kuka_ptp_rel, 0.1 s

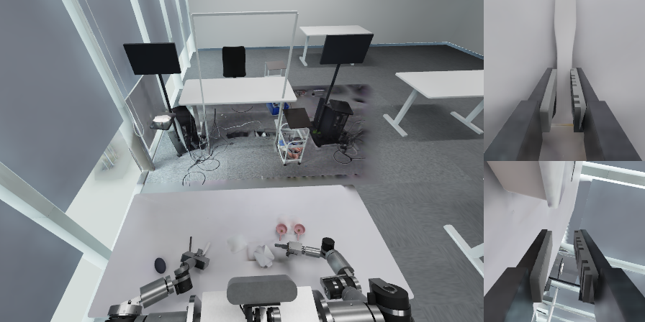R joints 128 -91 85 19 95 -67 -41, 427 -187 79, 31 93 -18, -11 23 97, 15. L joints -91 -68 153 -97 16 54 -53, 412 280 22, 52 -21 -83, -37 -93 0, 10. Camera -61 43 1345, 70 -3 -72, -5 -100 -1

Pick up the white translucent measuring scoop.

R: GRIP(13.5)
L: PTP_REL {A1 -0.92, A2 1.31, A3 0.89, A4 -5.26, A5 -1.63, A6 4.38, A7 0.55}
L: GRIP(0.0)
